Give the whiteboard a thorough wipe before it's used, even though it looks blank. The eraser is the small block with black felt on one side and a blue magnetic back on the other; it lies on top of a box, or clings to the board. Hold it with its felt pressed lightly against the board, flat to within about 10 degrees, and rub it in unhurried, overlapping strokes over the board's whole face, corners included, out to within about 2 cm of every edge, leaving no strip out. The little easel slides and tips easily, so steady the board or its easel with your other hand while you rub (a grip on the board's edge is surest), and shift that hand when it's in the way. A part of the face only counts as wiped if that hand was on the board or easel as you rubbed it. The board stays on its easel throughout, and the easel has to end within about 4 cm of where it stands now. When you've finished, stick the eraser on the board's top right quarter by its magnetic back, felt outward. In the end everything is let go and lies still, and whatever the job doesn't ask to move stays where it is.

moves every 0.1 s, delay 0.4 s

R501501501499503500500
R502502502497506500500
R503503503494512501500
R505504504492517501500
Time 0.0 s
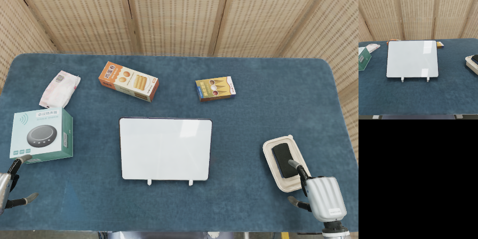C567 R593674271444574537489449586100e621605196 L404671273544578545491454588098e383599197

R505505506491522503500
R506506507489525503500
R505507507489526504500
R504506508490527504500
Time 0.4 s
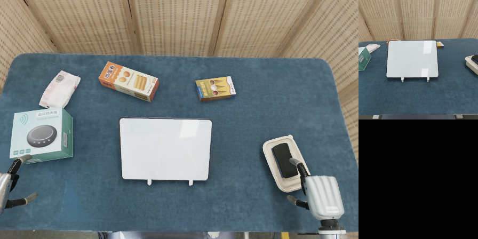C567 R594675273450577539500454589100e621605196 L404671273544578545491454588098e383599197

R503507508489527504500
R502507508489526504500
R502507508490526503500
R502507508490526503500
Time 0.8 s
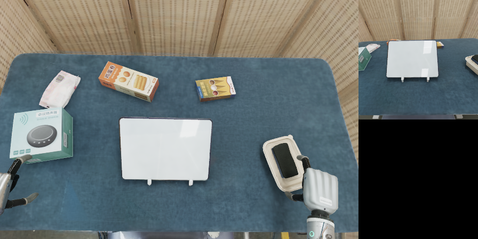C567 R597678276464583542532468589100e619611199 L404671273544578545491454588098e383599197

R503507508489526502500
R503507508489526502500
R502507508489526502500
R503507508489526502500
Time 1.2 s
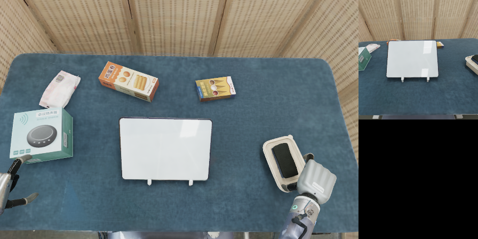C567 R599680279478589540565483574100e608623213 L404671273544578545491454588098e383599197

R502506507490522502500
R501505506491519502500
R500504505494514501500
R499503504497508501500
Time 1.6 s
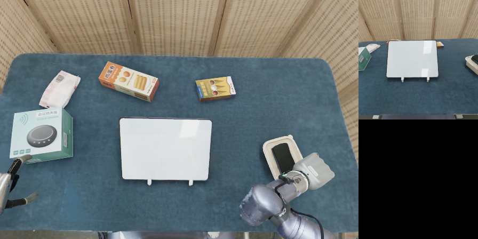C567 R602683282490595531589494546100e593628229 L404671273544578545491454588098e383599197

R499502501498504501500
hold
hold
hold
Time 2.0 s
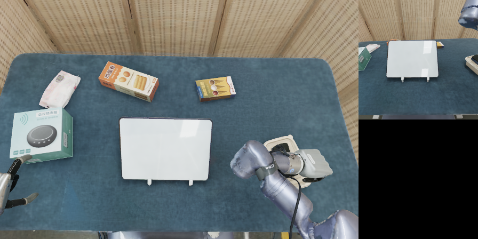C567 R603685284496597522597499523100e582625239 L404671273544578545491454588098e383599197

hold
R499504500500500500491
R500507501500500500491
R500512501500499500490
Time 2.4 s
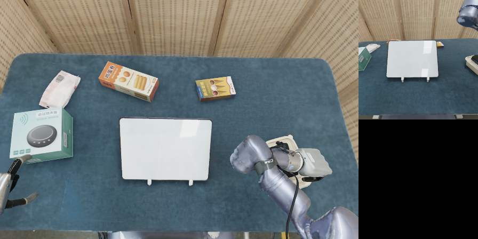C567 R603685285496598521598500521100e580625241 L404671273544578545491454588098e383599197

R501514501501499499493
R501513500
R502510499500501500493
R502508500500501500493
R501507500
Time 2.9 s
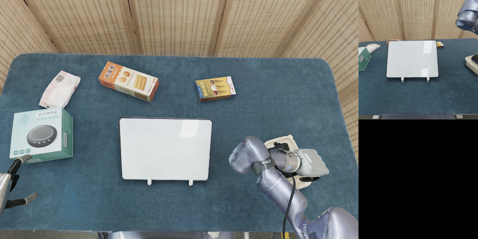C567 R603689285495598521598500522087e579626240 L404671273544578545491454588098e383599197

R499507501
R500505501
R500504501
R501504501
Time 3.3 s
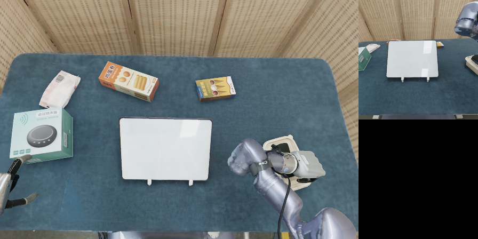C567 R603693285495598521598500521079e577627240 L404671273544578545491454588098e383599197

R500503500500499499468
R500500500500499499468
R501500500500500500491e502496502
R501500500500500500494e502496503
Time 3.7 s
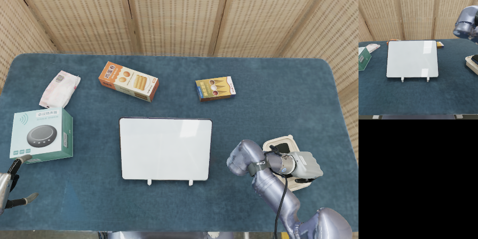C567 R603695285495598521598500521079e576628239 L404671273544578545491454588098e383599197

R501499500500500500494
R501499500500500500494
R501500500500500500504
hold
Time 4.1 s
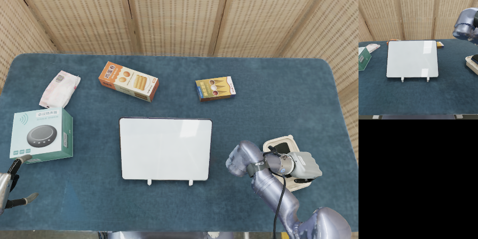C567 R603696285496598521598500522054e576628240 L404671273544578545491454588098e383599197

hold
hold
hold
hold
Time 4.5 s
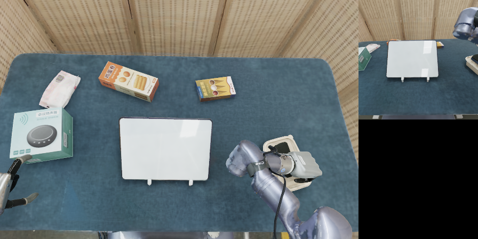C567 R603696285495598521598500522054e576627240 L404671273544578545491454588098e383599197

hold
R500496500 L507500500499500498500
R500491500 L513500500497501496500
R496485500501499502500 L527499501494502491500
R491482500502498504500 L537499502492503488500
R480483499505496508500 L549499502490504484500
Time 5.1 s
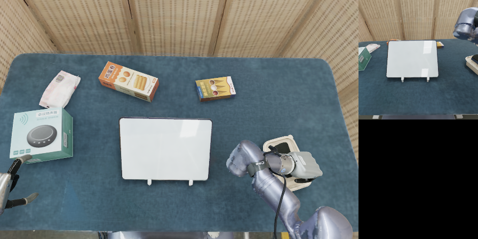C567 R603696285495598521598500522054e577627240 L405671273544578545491454589098e383598198

R471485498507493512500 L554499501488504482500
R461491496509490517500 L557499501487504482500
R454495496511489520500 L557499502487504482500
R450497495512488521500 L558498502488504482500
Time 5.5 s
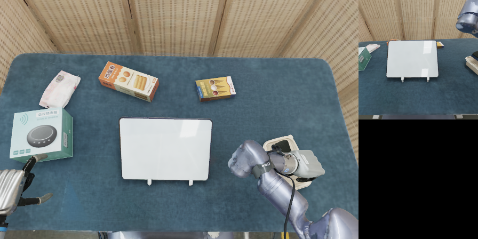C567 R600690285490597524597504525054e581626239 L418670273556574536488464593098e383596201

R449497496512487522500e520508476 L559498502488504482500
R448498496512487522500e520508473 L560498502487504481500
R449497495512487521500 L559498501487504481500
R448496494513487522500 L559497500487504481500
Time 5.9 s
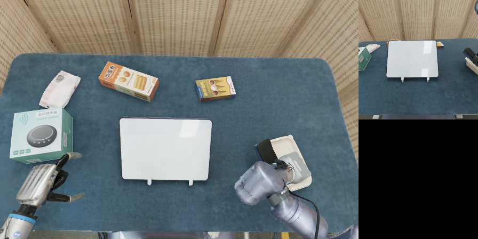C567 R582686285462586534588522541054e590628232 L441670274576562520486486598098e384594208

R447495494513487522500 L559496500488504482500
R447494493513487522500 L553496500489504484500
R447493492513487522500 L546497500490503486500
R447492491513487522500 L531499501494502491500
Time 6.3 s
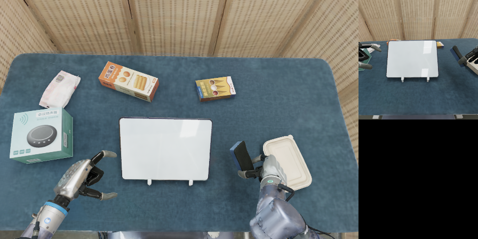C567 R561685283431562538569538562054e597632220 L465669274591541506490507599098e387599218

R446490490514487522500 L521499500496502494500
R446489489514487522500 L509500500498501498500
R447489488513487522500e493506472 L503500500
R452488488512489519500e490507481
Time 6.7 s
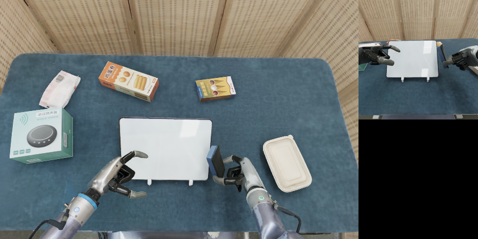C567 R539682280410530531542543580054e601637202 L486667274598520497498523597098e393605227

R458490488511490516500
R470492491508492511500
R480494494505495507500
R491496498503498504500
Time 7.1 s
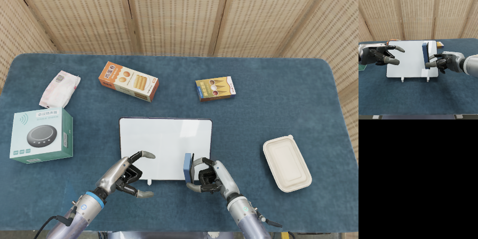C567 R517678276402495517514535593054e599640187 L489667274598517495500526597098e394606229

R497499500
hold
hold
hold
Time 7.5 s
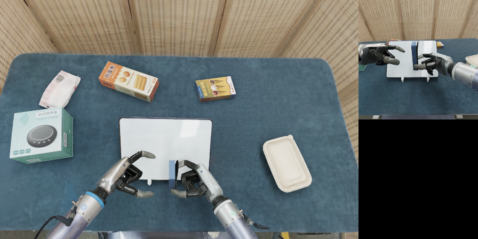C567 R506675272402479506500526596054e594643183 L489667274598517495500526597098e394606229

L504499500500500500493
L509499500500500500493
L515499500500500500489
L517499500500500500492
L516498500
